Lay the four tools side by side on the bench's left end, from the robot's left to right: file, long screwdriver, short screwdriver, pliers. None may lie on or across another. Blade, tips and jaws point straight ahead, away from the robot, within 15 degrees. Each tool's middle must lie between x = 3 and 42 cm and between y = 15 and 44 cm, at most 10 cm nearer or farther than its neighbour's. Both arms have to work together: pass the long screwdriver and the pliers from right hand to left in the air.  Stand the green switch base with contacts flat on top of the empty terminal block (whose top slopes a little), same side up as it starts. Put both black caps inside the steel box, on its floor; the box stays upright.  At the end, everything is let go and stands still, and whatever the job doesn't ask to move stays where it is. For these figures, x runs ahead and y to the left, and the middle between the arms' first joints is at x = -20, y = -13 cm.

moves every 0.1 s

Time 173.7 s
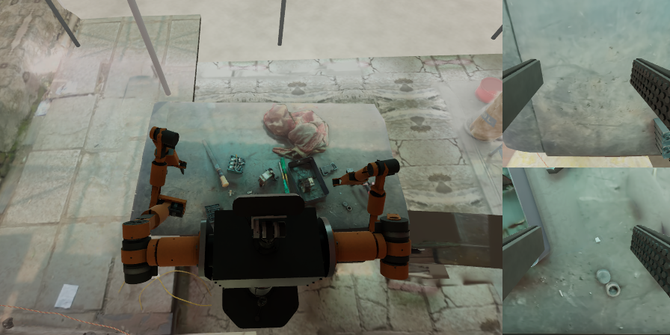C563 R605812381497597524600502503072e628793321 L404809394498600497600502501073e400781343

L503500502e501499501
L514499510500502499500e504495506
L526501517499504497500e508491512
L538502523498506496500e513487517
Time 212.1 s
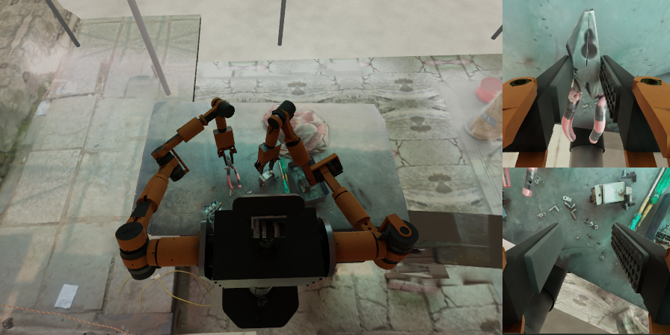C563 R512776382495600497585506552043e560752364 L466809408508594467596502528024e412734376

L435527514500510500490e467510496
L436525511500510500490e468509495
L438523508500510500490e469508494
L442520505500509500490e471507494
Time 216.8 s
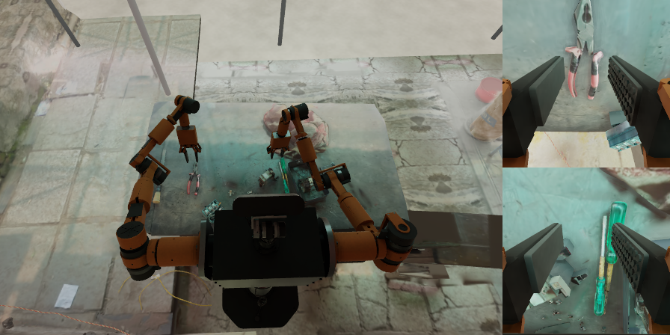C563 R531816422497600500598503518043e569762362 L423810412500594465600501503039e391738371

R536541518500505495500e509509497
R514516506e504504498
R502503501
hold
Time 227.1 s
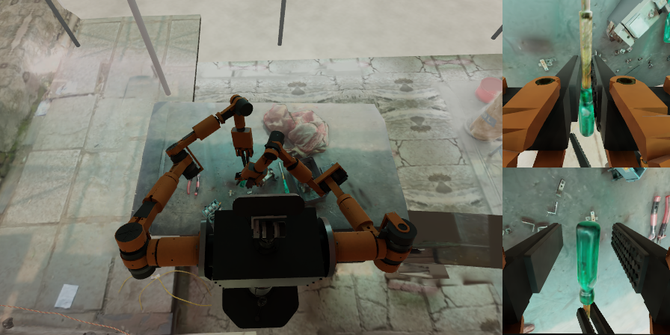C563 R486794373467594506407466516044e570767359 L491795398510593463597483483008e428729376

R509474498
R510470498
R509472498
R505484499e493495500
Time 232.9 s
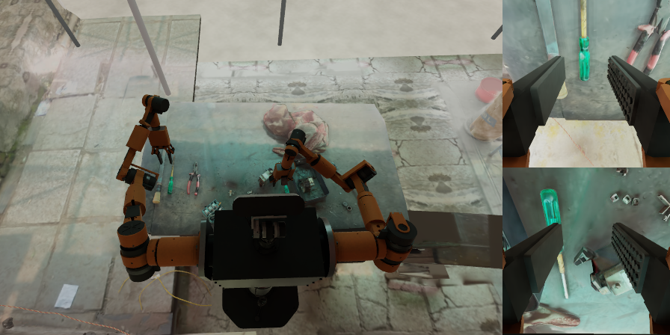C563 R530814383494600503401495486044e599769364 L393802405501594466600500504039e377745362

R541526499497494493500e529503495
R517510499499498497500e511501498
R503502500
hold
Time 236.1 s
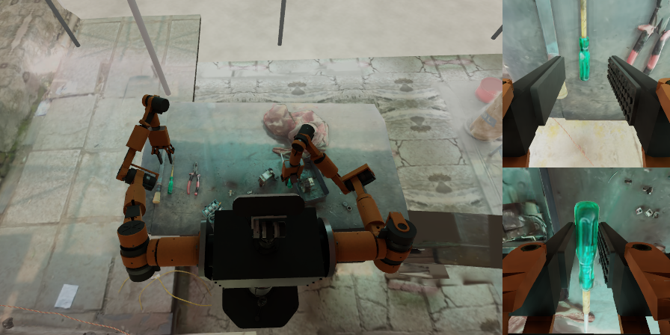C563 R539807381499600500402499481018e595771362 L393802405501594466600500504039e377745362

R412497495497498520490e457510488
R371489489495498530490e437513479
R393487486495499524490e447509479
R452493491497500510490e475504490
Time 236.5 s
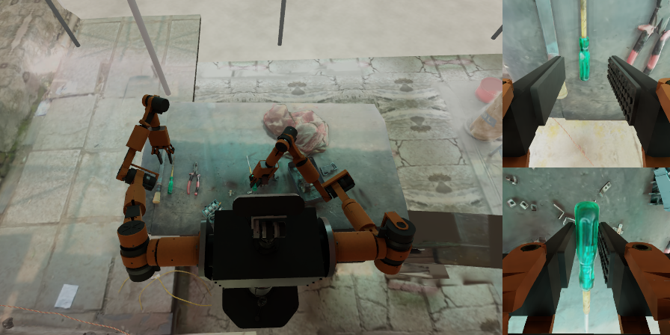C563 R498803376468594493408467480018e577774355 L393802405501594466600500504039e377745362

R488497496
hold
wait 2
L508501501e504501502
L529504504501499499500e515504505
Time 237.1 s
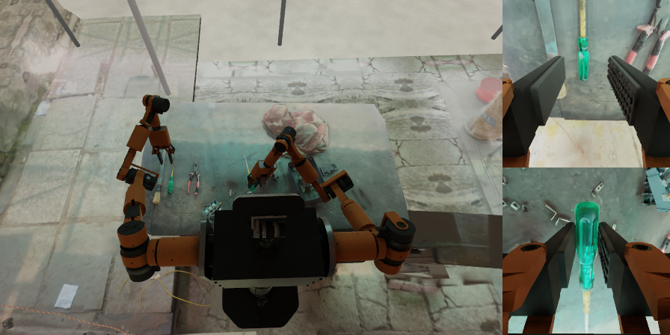C563 R497802375467594493408466480018e576774355 L396802406501594466600500505039e379746363

L556506506501498498500e529507508
L581506505502497497500e542508511
L600503502502496495500e551509510
L612498496502496494500e558507509
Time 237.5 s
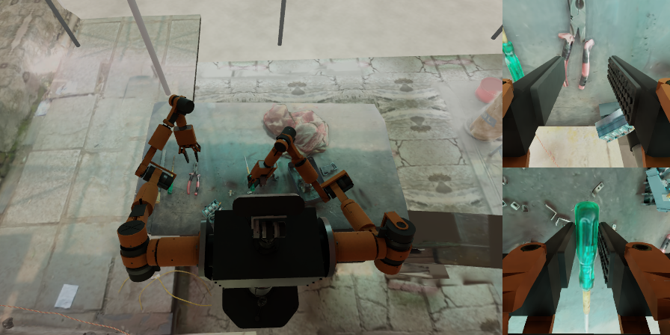C563 R497802375467594493408466480018e576774355 L431804409508595469599496512039e397749367

L617493488501496493500e562505506
L615488481500496493500e562503503
L605484477499496494500e557500500
L588483476499497494500e549498498
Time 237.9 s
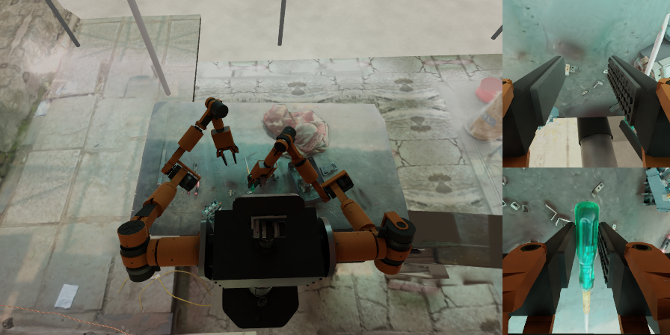C563 R497802375467594493408466480018e576774355 L477799402518594470597487519039e420750369

L566484478499498495500e536498497
L539490486499499497500e522498497
L515496495e509499499
L503499499
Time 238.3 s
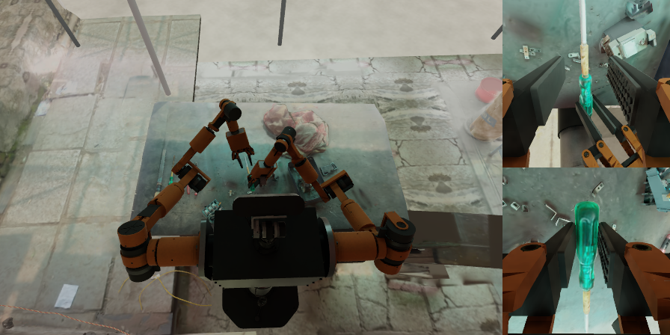C563 R497802375467594493408466480018e576774355 L491795398522593469597483520039e429749369

hold
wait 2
R498491504
R497481509
R496478510
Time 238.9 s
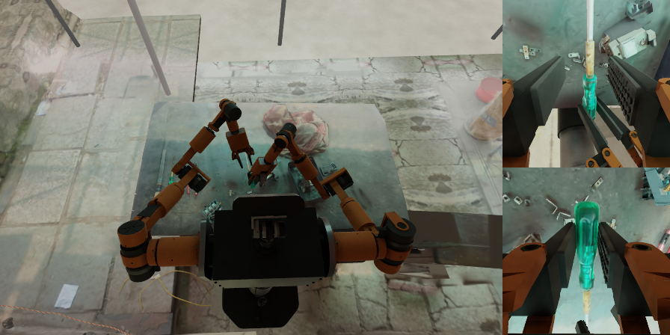C563 R497800378468594493408467481018e575771357 L491795398522593469597483520039e429749369

R496480509
R497489505
R499497501
hold
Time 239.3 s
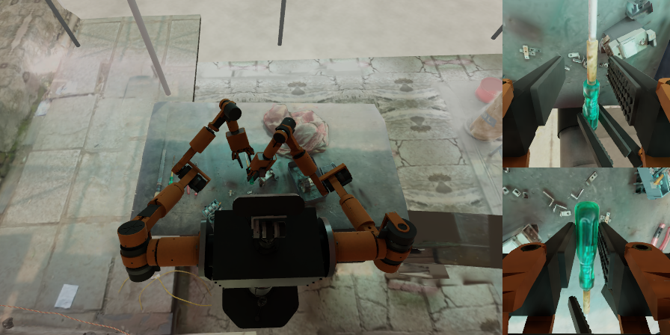C563 R496794380467594493408467481018e573767360 L491795398522593469597483520039e429749369

hold
L500500500500500500462
L500500500500500500462
L500500500500500500473
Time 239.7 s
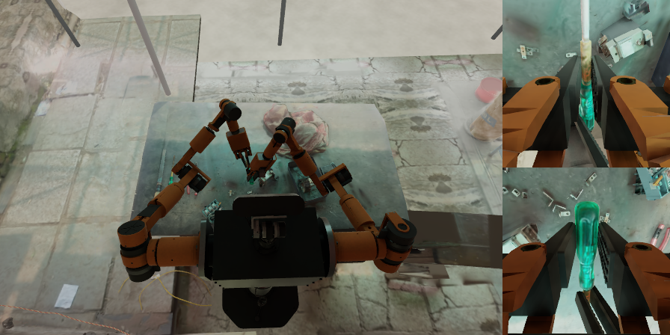C563 R495794380467594493408467481018e573767360 L492795398523592470596483521008e429749369

L500500500501500500493
L500500500501501500493
L499501500500500500493
hold
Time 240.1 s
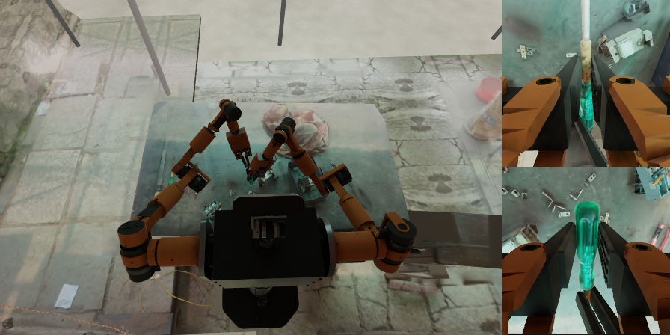C563 R495794380467594493408467481018e573767360 L492795398523592470596483521008e429749369

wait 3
R500500500500500500528
R500500500500500500528
R500500500500500500525
R499500500500500501508
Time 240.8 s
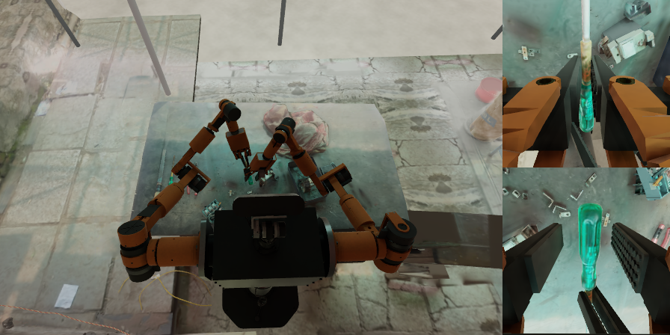C563 R495794380467594493408467481044e573767360 L492795398523593470596483520008e429750369

R500500501
hold
hold
R504487501
R509474501
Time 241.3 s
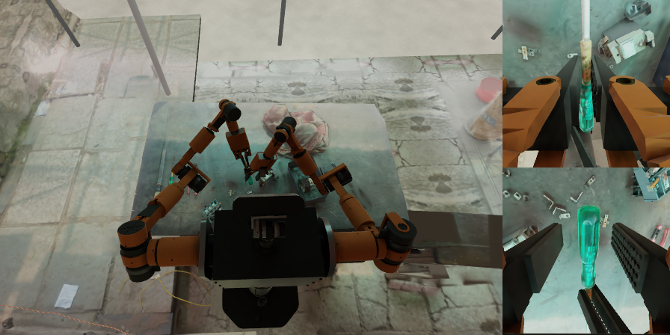C563 R497791379467594492408466481044e573766360 L492795398523593470596483521008e429750369

R510470502
R510472503
R506484502
R501495501e496499499
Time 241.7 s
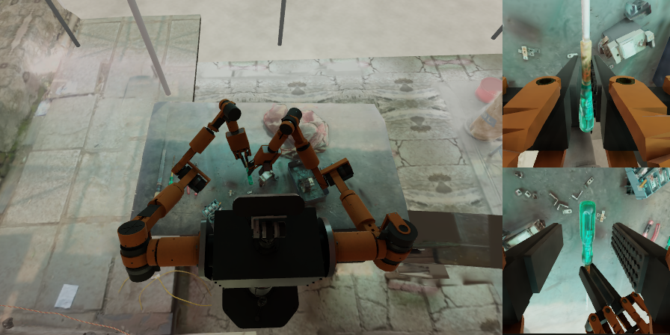C563 R500782381467594493408466481044e572761364 L492795398523593470596483521008e429750369

Re495501498
hold
hold
hold
L492504503500501501493e495499502
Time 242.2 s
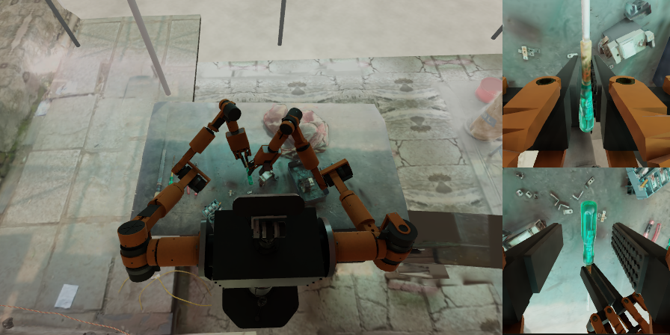C563 R500782381467594493408466481044e572761363 L491795398523593470596483520008e427750369

L470516511501503503493e479498504
L441530520501505505493e458498506
L413540525501506506493e440495506
L393543525500506507493e429492503
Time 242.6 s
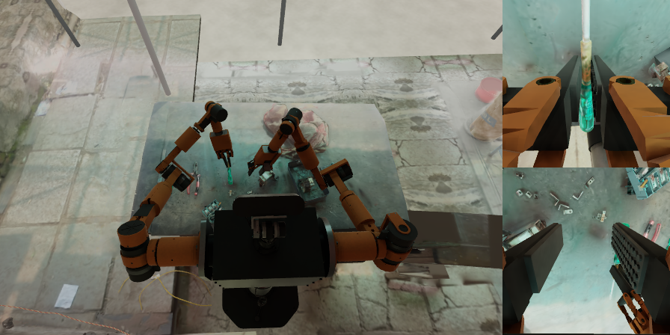C563 R500782381467594493408466481044e572761363 L469807404515594469599488513008e413749370

L379541520499506508493e427487498
L378533513498505508493e429484494
L387525505498503506493e437483490
L409516500499501504493e450486489
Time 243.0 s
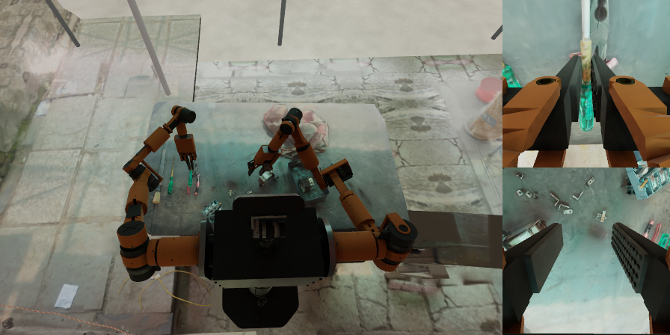C563 R500782381467594493408466481044e572761363 L419821408503594466600498504008e384743367

L443509498499500503493e470491492
L478503499e490495497
L496500500
hold
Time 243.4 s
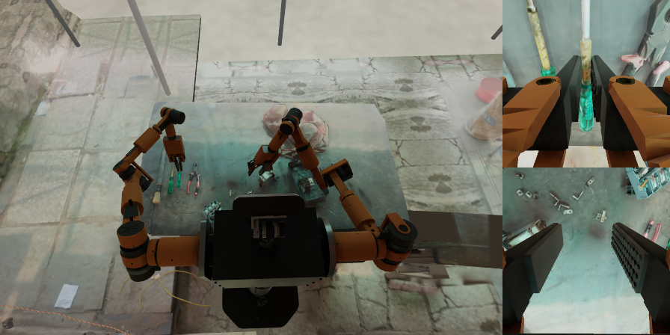C563 R500782381467594493408466481044e572761363 L404823407500594465600501504008e377740365

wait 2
L500506500
L500512500
L501514500
L501515500e507515496
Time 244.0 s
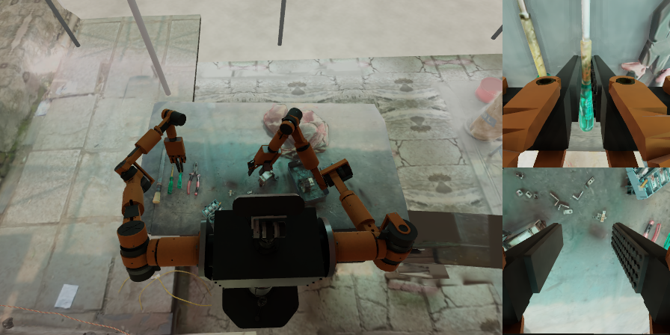C563 R500782381467594493408466481044e572761363 L405827407501594466600501504008e378742364

L500511500e507515496
L501507499
L500504500
L500503500500500500525
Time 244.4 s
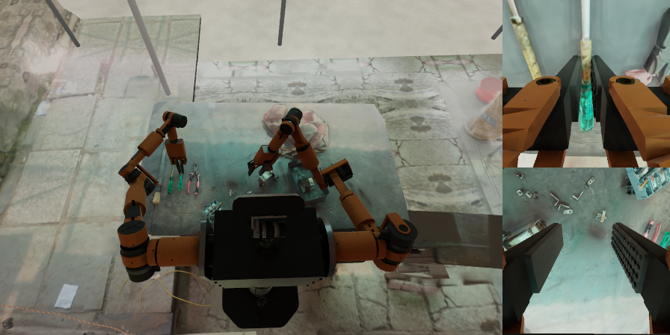C563 R500782381467594493408466481044e572761363 L405830407500594465600501504009e379746364

L500501500500500500525
L500500500500500500522
L500500500500500500506
hold
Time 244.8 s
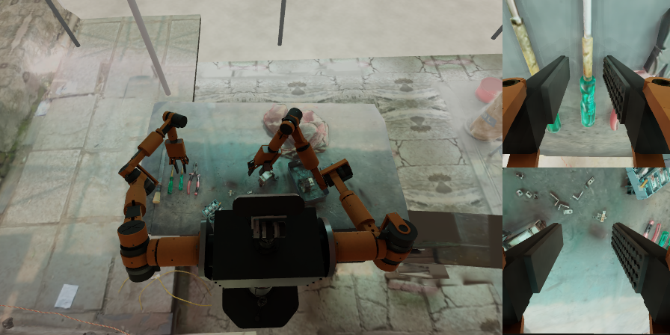C563 R500782381467594493408466481044e572761363 L405830407500594465600501504031e379746364

hold
hold
L500490500
L500480500
L500469500500500500540
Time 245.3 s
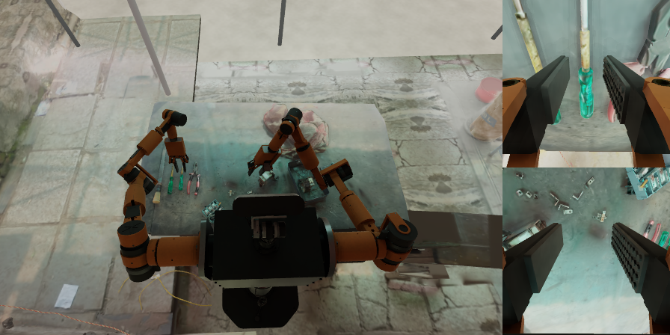C563 R500782381467594493408466481044e572761363 L405827407500594465600501504031e379745364

L500462500500500500540
L500469501501500500532
L499478501500500500513
L499489500
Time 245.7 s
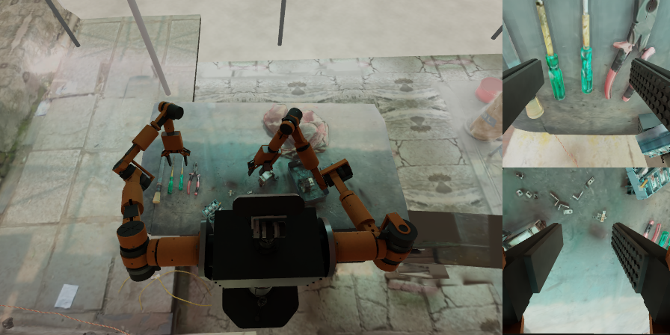C563 R500782381467594493408466481044e572761363 L405814407500594465600501504071e377740365

L500496500e501503499
Le501505499
hold
hold
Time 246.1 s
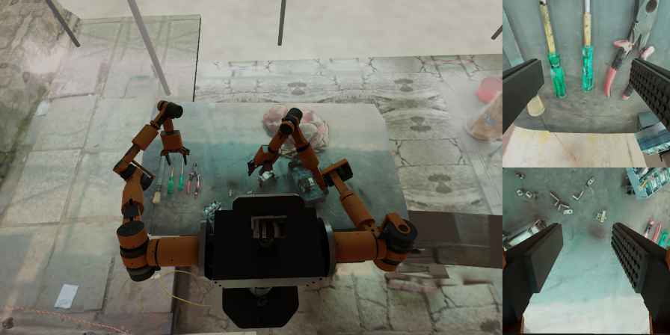C563 R500782381467594493408466481044e572761363 L405813407501594465600501504071e377740365

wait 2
R504502502e503501501
R514506506501500500500e513504501
R528511512502501500500e527509502
R542517517503502499500e541513501
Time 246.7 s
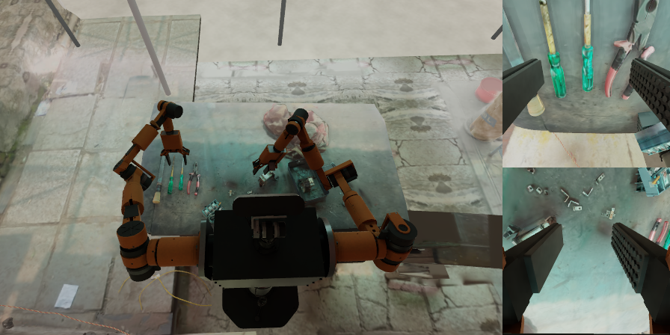C563 R507785384467594495408466481044e580764364 L405813407501594465600501504071e377740365

R555522518504503498500e553515498
R567526516504503498500e564517493
R577530512504502497500e572517487
R585532505504501495500e578515480
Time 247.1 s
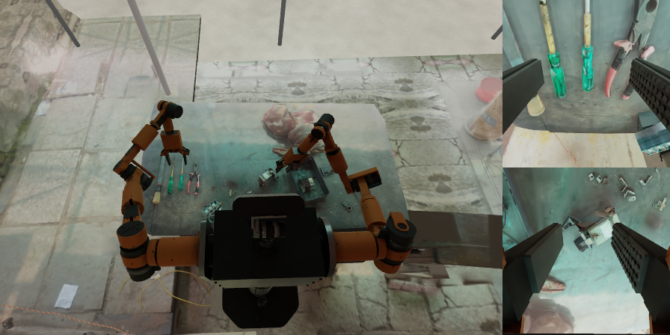C563 R536796391470595502406471481044e607771361 L405813407501594465600501504071e377740365

R589532495503501493500e581511473
R592531485503500492500e581506465
R592529476502499491500e580502458
R589526468500498490500e575495454
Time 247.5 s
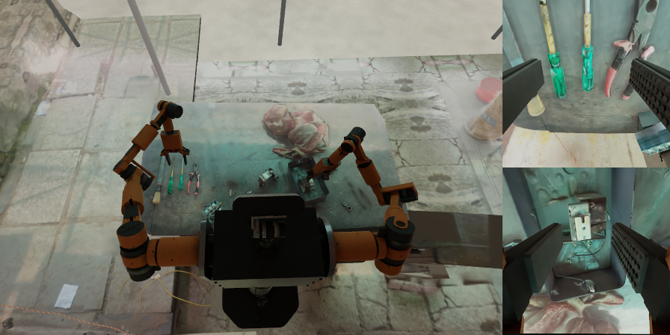C563 R574808385481598506404483478044e640773347 L405813407501594465600501504071e377740365

R583522462499497490500e569490451
R576518458498497491500e561486450
R567514456498497491500e553483452
R556510458497498492500e543481457
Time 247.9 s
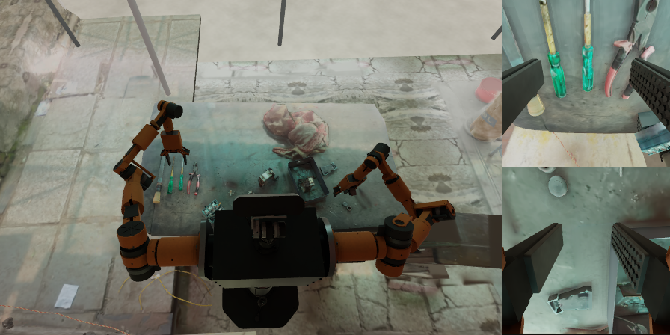C563 R601815371493600504404494474044e663768330 L405813407501594465600501504071e377740365

R544506464497498493500e532483465
R532504472497498495500e522486474
R518502483498499497500e513491484
R507500493e505497494
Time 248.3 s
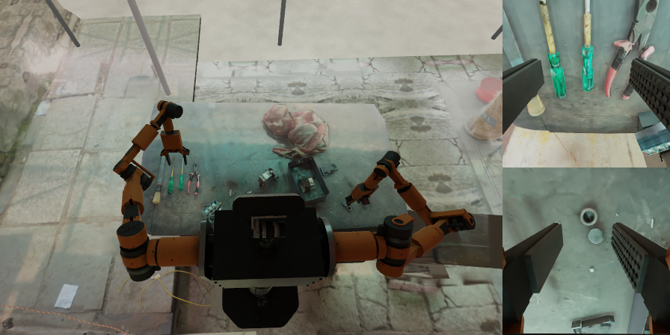C563 R616816359501600500404501472044e674762319 L405813407501594465600501504071e377740365

hold
hold
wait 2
R500506500
R499512499
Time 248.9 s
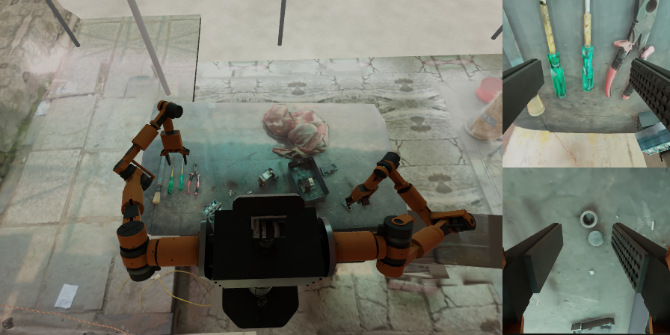C563 R616817359501600500404501472044e674762319 L405813407501594465600501504071e377740365

R499514498
R500514498
R500514498
R499515498
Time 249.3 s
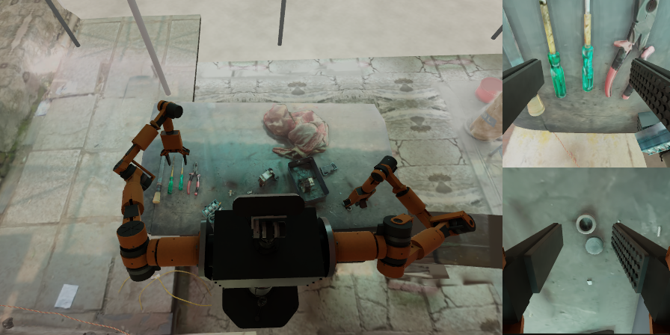C563 R616824358501600500404501471044e674764315 L405813407501594465600501504071e377740365

R499515498
R500514498
R500512499
R500511499
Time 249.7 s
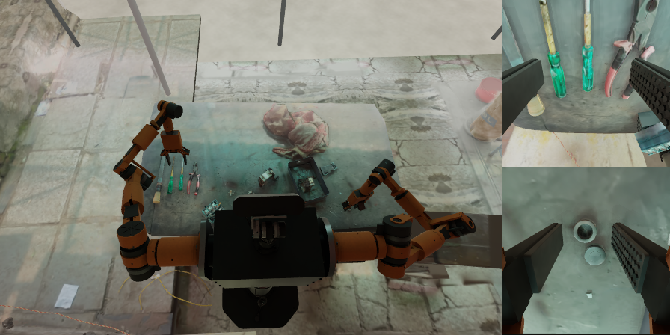C563 R616829357501600500404501472044e675765313 L405813407501594465600501504071e377740365

R500508500e504496498
R500505500e504495499
R500502500500499500460
R500501500500500500460
